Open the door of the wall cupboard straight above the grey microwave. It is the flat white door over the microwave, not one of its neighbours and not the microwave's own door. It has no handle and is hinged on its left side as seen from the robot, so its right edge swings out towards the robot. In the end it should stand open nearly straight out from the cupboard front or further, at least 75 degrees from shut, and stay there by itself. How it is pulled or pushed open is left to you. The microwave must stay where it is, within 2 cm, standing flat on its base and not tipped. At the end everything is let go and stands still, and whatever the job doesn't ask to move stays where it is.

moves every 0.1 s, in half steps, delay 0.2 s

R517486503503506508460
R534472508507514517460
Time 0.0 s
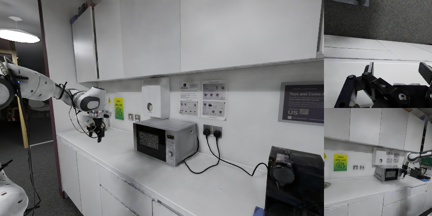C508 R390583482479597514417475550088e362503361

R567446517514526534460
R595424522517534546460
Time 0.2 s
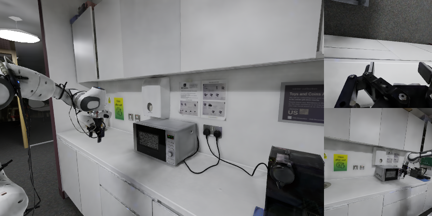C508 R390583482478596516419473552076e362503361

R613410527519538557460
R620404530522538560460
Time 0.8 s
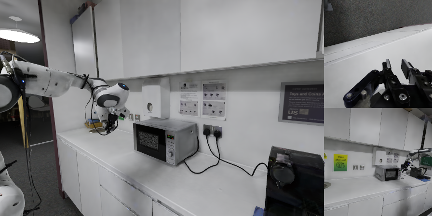C508 R414564486451577542457437565019e371504365

R616404539524532561491
R618404538523532562500
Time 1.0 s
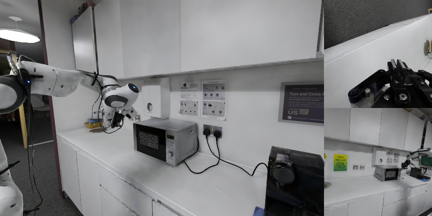C508 R420559488446568549469430564005e374504368

R617404537522532565500
R619404535522530565500
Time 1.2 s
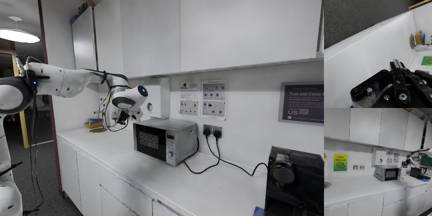C508 R428553490442556559486422561000e378505371

R619404533525530565500
R619404533527528564500
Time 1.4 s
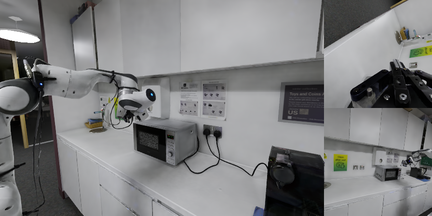C508 R437546492440542568505417555000e383506374

R620404530527526564500
R618404528528526563500
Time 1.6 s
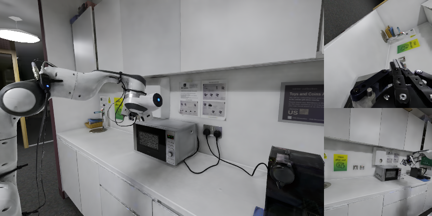C508 R448537495441523578527415546000e388509377

R618406528529524565500
R619406525532522565500
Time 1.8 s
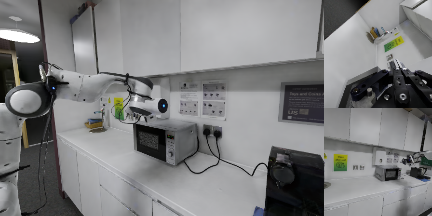C508 R454532497444511582540417539000e391510378

R618406524534520564500
R619406525536520563500
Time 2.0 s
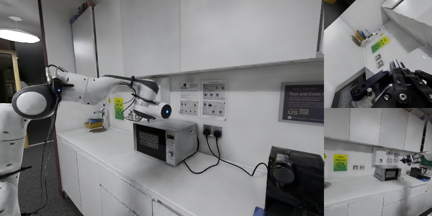C508 R465524499452492587559423525000e395512381

R620408527536520563500
R623408528537522562500
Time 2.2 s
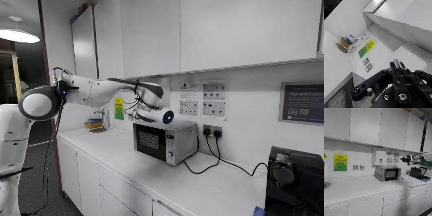C508 R471518500457480588569429517000e397513382

R623408528540520562500
R623408528542520561500
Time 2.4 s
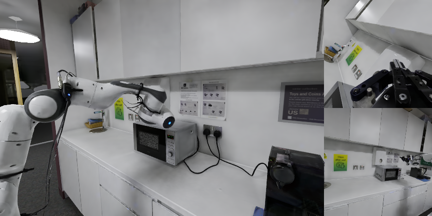C508 R480512502467466588580440506000e399515384

R625410527543518560500
R626412525545518559500
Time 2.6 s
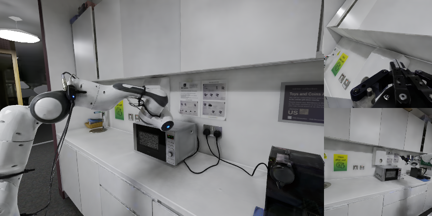C508 R490504504482449584589456493000e401517386

R618420524543514553500
R608428521540512548500
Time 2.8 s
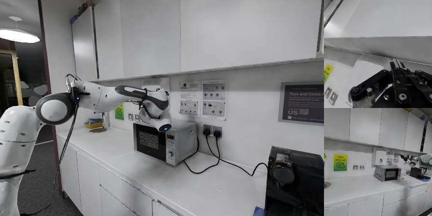C508 R497499505491440580593467485000e403518388

R591442516533508538500
R577452510527506530500
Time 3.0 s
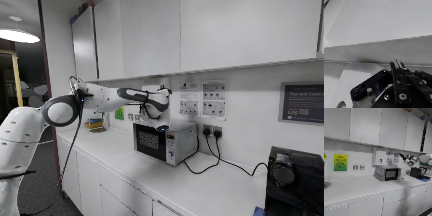C508 R506492507506430571596485477000e405521391

R555468506518504519500
R540480502511502512500e529524507
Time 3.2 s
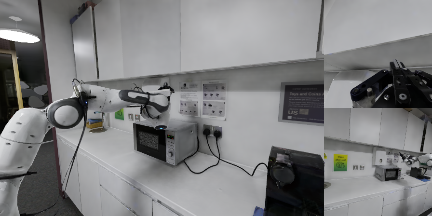C508 R509489508512427567596492474000e406523393

R529488500506500508500e524518500
R523492499505500507500
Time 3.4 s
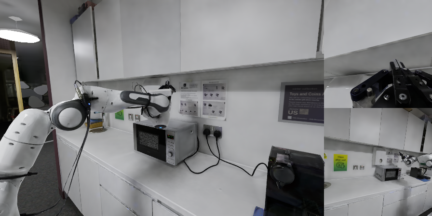C508 R513487509516424563596497473000e408525394

R519494499
R514496503
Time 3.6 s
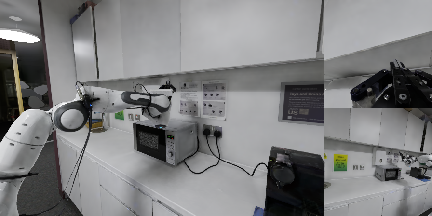C508 R513487508517424563596499473000e409525394

R509498503
R506498501
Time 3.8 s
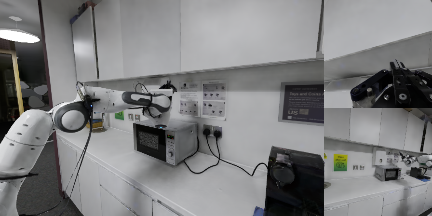C508 R514486508517424562596500473000e409526394

hold
hold
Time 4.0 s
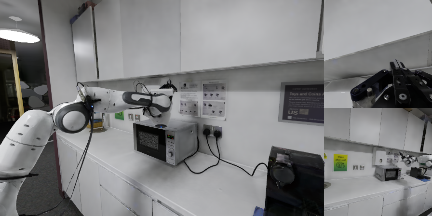C508 R515486508518423562596500473000e410526394

hold
hold
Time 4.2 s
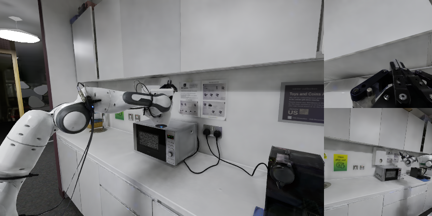C508 R516486508518423562596501473000e410527394

hold
R502484513
R505468525497498499500
R509448538
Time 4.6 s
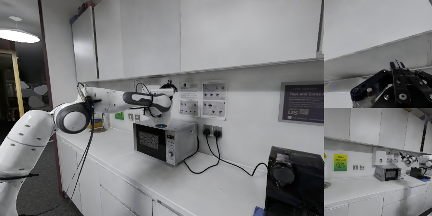C508 R516486508518423562596501473000e410527394

R510436547
R512440545
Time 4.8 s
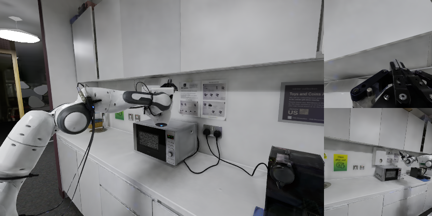C508 R516483509518424562596501473000e411528395

R512450543e545578542
R504464527e536554524
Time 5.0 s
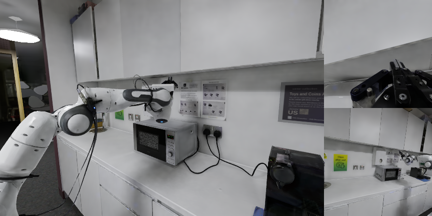C508 R517479512519425563596501473000e412530397

R500472507
R495482486
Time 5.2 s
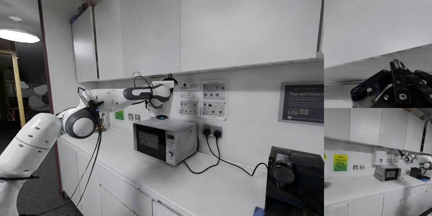C508 R517474516518425564596500473000e415534399

R486490476503498498500
R469496468501496497500
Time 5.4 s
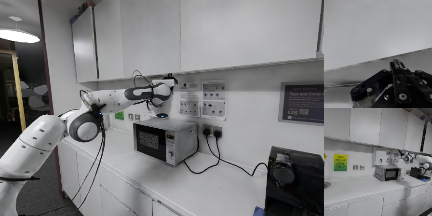C508 R517473515518425563596501474000e416535399

R451498461499492496500
R431502445498488497500
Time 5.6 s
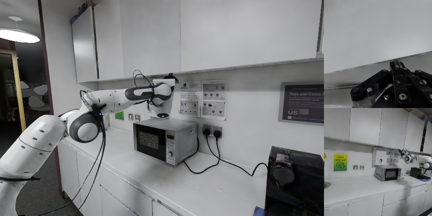C508 R518472513518424562596501474000e416535398

R417502431499486498500
R397500413497482499500e412384400
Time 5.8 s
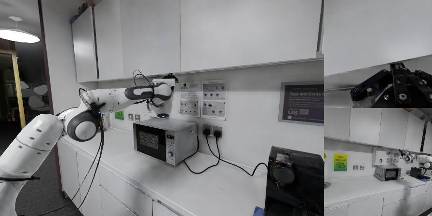C508 R517472511516423562597501475000e415532396

R382498401497480499500e396384394
R359498385499476498500
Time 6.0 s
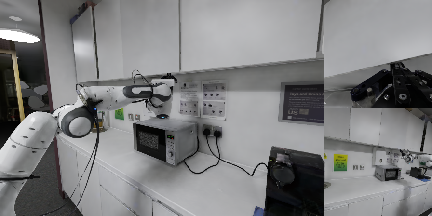C508 R514472508514423562598500478000e413528392

R341500376499474498500
R320502371499472498500
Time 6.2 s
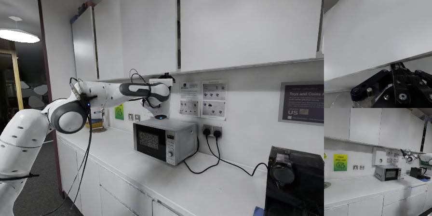C508 R509471502512423562598501482000e409522386

R307504370499470498500
R294504372499470498500
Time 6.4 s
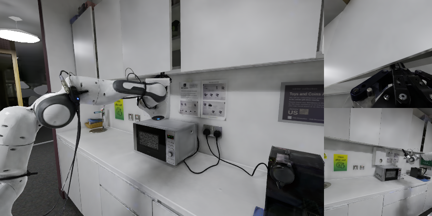C508 R499471494506422563600500491000e400514379

R289504375500470500500
R284504381500472500500
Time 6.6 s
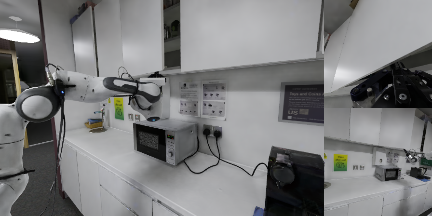C508 R488471487501422563600500498000e391509374

R283504387502472499500
R283504394503474501500
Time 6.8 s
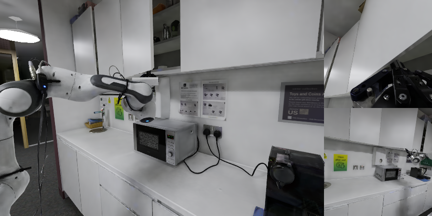C508 R478471482497422563600500504000e383506371

R283504398506474501500
R284504407507474503500
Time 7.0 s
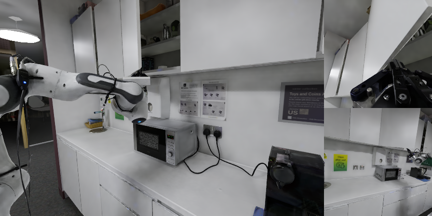C508 R465471477492423563599500512000e372504368

R284504414508472502500e343522404
R286504423508472502500e359530395
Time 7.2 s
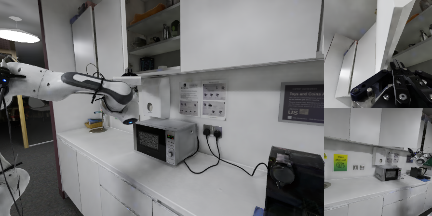C508 R448471473487423563598500520000e358504363

R289502428509472503500
R293502438509472503500
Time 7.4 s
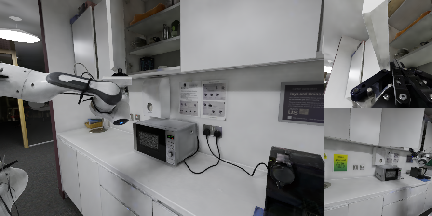C508 R434471471483423562596500527000e349505358

R296502445511472505500
R299502458511472505500e433546384
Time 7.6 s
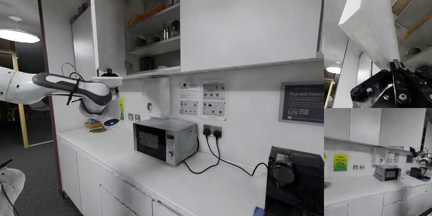C508 R423471470479423561595500532000e344506353

R303502470511472505500e457542384
R307502484509472506500
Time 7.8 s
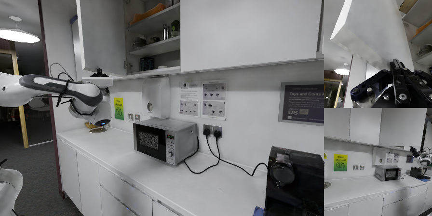C508 R409471469475423558592500539000e338508348

R313498492511474505500
R328498503509478503500e523514427
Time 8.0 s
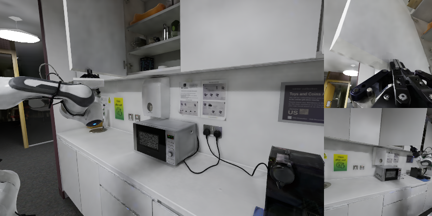C508 R394471470471422556588501547000e335511341

R338498514509480503500e541502446
R357498520509482503500
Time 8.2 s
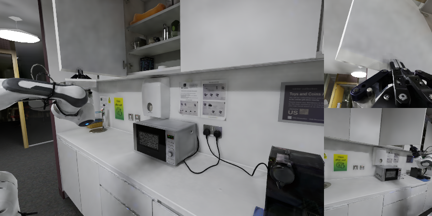C508 R376471472466422552583502556000e336512335

R374494528511484505500
R397494537508486504500e563476510
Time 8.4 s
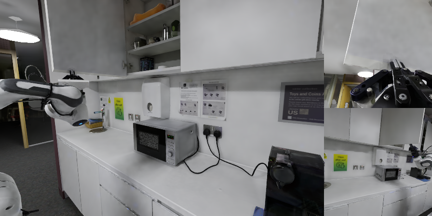C508 R364472474463421550579501561000e338512332

R412490541508488504500e570472525
R429488541508490504500
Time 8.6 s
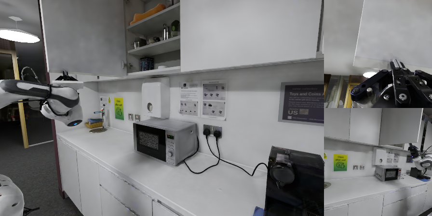C508 R356472476461421548577501564000e340512332

R440488541508492504500
R459488535506496505500
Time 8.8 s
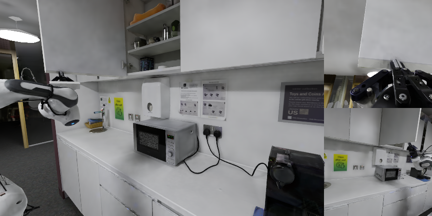C508 R347473480459421545573501568000e345510334

R469488529506498505500e553480532
R482488517508502504500e543486521
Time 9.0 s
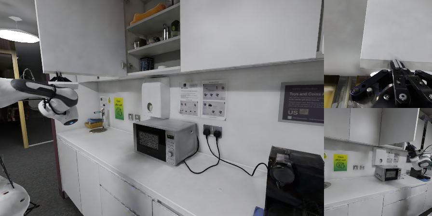C508 R342473483457421544571501571000e348508336

R494488509508504504500
R504488502507504503500
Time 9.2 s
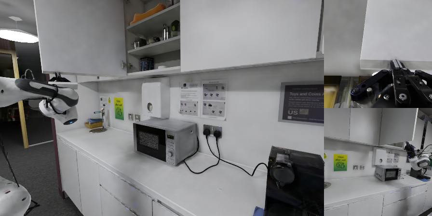C508 R340473485457420543570501572000e350507338

R511488498505506504500
R513488494505506504500
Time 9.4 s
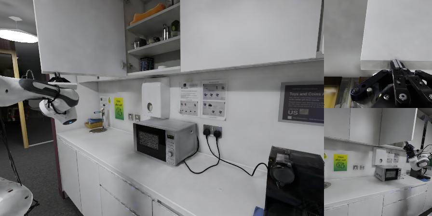C508 R339473485457420542569501572000e351506339

R513488494507506503500
R511490495504504502500
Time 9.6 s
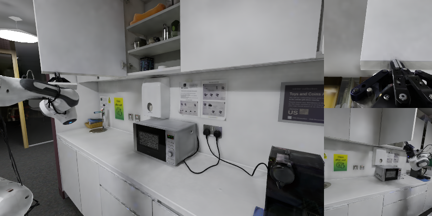C508 R339472485458420542570501572000e352506339

R508494497
R506498498
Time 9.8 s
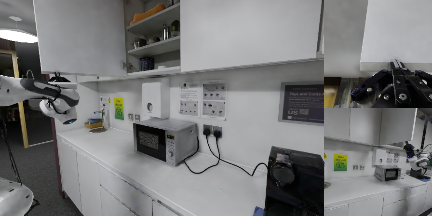C508 R339472485458419542570500571000e353506339

hold
hold
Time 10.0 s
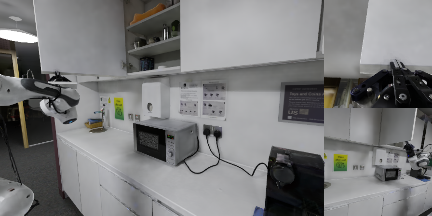C508 R340471485459419541571500571000e353506339

hold
hold
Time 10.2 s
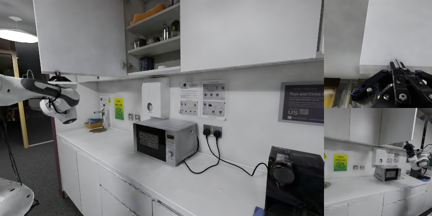C508 R340471485459419541571500571000e353506339

hold
R508508490500500500540
R516514482500500500540
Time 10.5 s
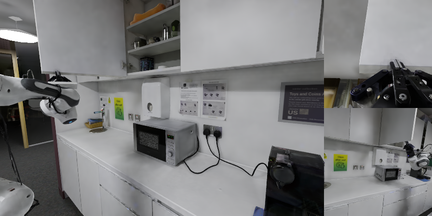C508 R340471485459419541571500571000e353506339

R531526464500500500540
R544538448500500500540e517510457
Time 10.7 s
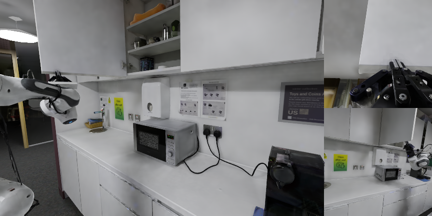C508 R341471485459419542571500570006e353506339

R551546429502498499540e519514443
R551550419501496497540
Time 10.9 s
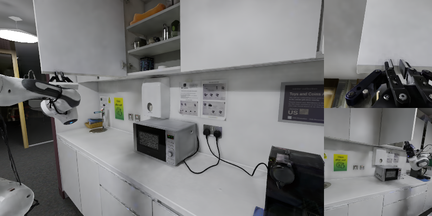C508 R343472485460418542572501570025e354506339

R542546420502496496540
R531540425501496497540
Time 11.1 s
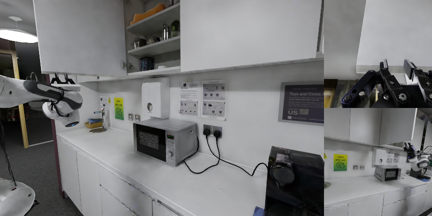C508 R348475482461418542572502569043e355507336

R518532437501494497532e513518448
R509524446501494497523e516516455
